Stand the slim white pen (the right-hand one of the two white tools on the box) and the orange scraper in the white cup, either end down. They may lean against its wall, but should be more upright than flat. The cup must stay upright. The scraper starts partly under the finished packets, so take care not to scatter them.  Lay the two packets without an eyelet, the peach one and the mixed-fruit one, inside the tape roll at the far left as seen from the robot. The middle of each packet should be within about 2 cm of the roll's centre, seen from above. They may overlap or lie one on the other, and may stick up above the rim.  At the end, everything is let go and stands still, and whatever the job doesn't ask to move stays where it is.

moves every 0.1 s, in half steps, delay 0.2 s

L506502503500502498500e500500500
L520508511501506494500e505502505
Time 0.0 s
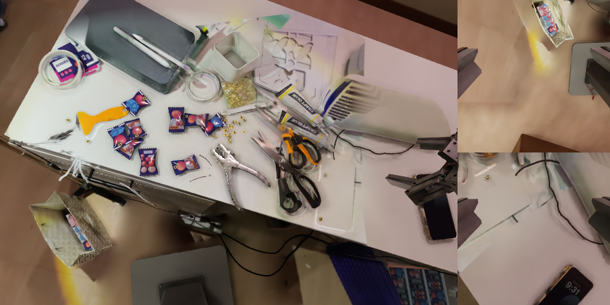C573 R606621284493595532565480574082e659578253 L377623243499600500599501514082e343576212

L541514521500512490500e509504508
L562520530500518486500e512504512
L578526541503522482500e516506515
L591530551506526479500e518508515
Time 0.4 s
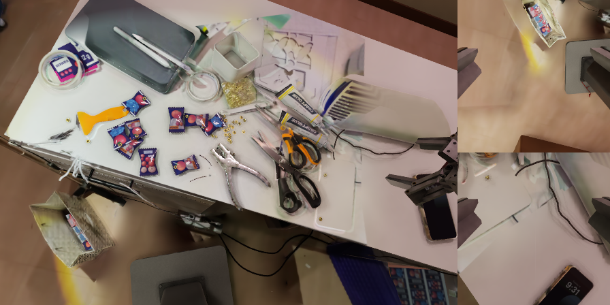C573 R606621284493595532565480574082e659578253 L383625246504600500600496507082e344576213

L602532559508530475500e521508518
L608534569512530476500e523508520
L609536575516532476500e527508521
L608536583520532479500e529508521
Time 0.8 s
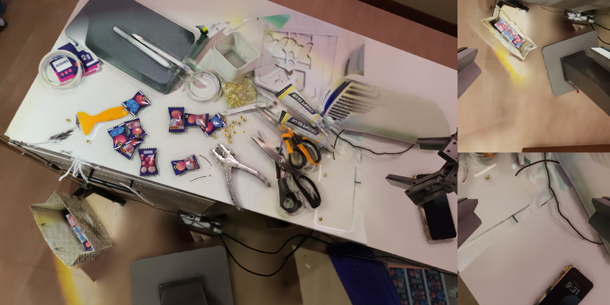C573 R606621284493595532565480574082e659578253 L402631257521598503597480486082e347577216

L605536586524532480500e531508523
L599536589527532482500e531510521
L591536590531530487500e531510519
L583536589534530489500e531508519
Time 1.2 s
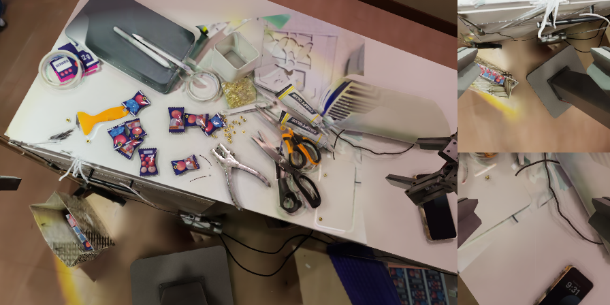C573 R606621284493595532565480574082e659578253 L424638275538592511586470459082e353579220

L573532587534528493500e532508517
L562530581533526497500e532508517
L555524574535524498500e528508515
L546520564533522499500e523508510
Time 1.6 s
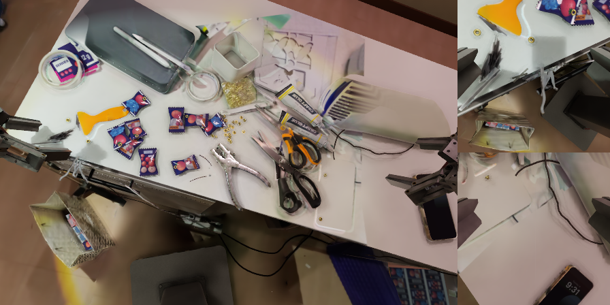C573 R606621284493595532565480574082e659578253 L440645294547585524572478435082e358580223

L536518553528518503500e523506510
L530514541522514504500e521504510
L521510530516512503500e515504507
L513504518510508502500e510502504
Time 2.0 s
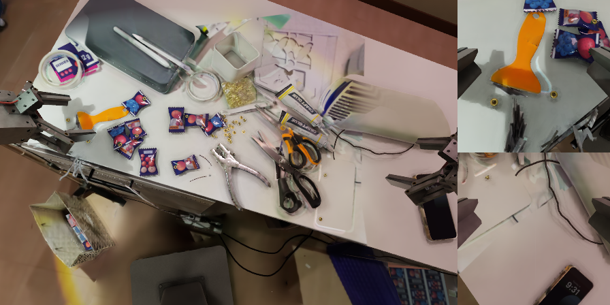C573 R606621284493595532565480574082e659578253 L449648307552578535562495422082e363581226

L507502505e504502501
L504502501
hold
hold
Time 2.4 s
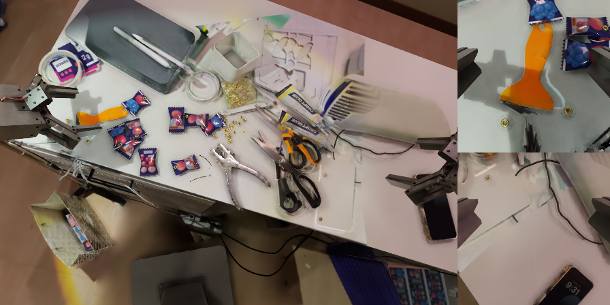C573 R606621284493595532565480574082e659578253 L450649310552576538558500419082e364581226

hold
hold
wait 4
L500504500500500500460
L500508502500500500460
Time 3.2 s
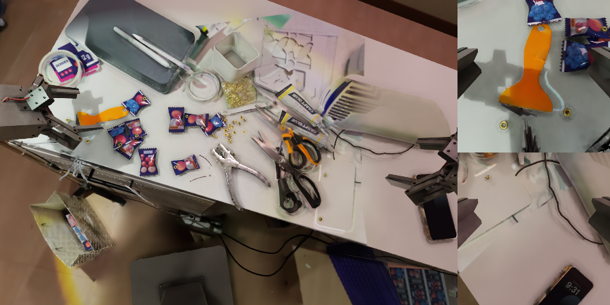C573 R606621284493595532565480574082e659578253 L451649310552576538558500419082e365582227

L500510502500500500462
L500510502500500500481
L500510502500500500494
L500508500
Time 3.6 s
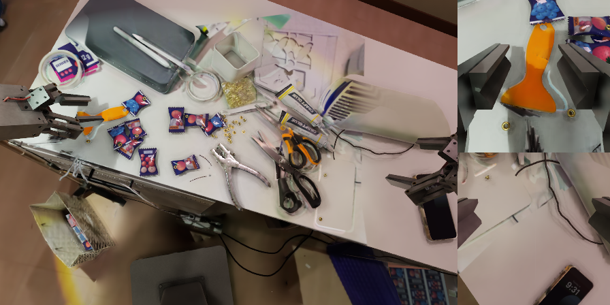C573 R606621284493595532565480574082e659578253 L451650311552576538558501419038e365582227

L502506500
L502506500
L500506502
L500506500
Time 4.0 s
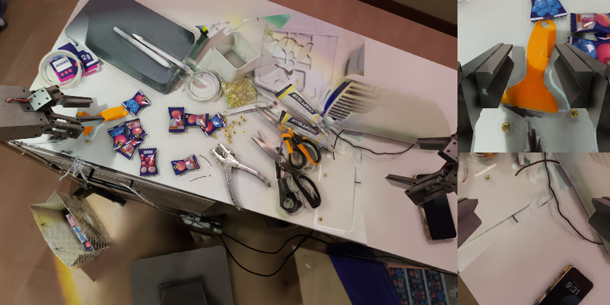C573 R606621284493595532565480574082e659578253 L451652311552576538558501419035e366582226

L500504500
L500504500
L500506500
L500506500
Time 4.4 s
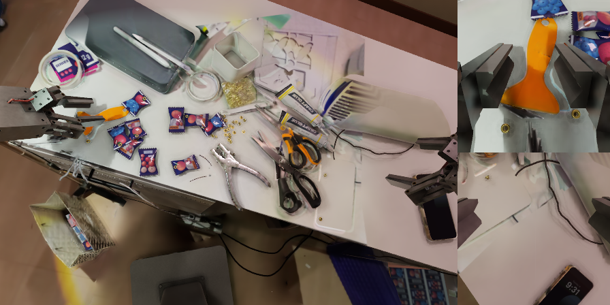C573 R606621284493595532565480574082e659578253 L451653312552576538558501419035e366583226

L500506500
L500506500
L500506498
L500506498
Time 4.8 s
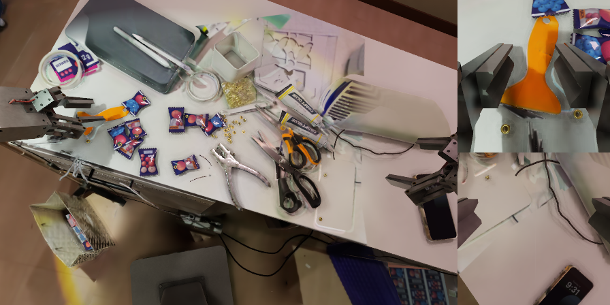C573 R606621284493595532565480574082e659578253 L451654312552576538558501419035e366583226

L500504500
L500502500
hold
hold
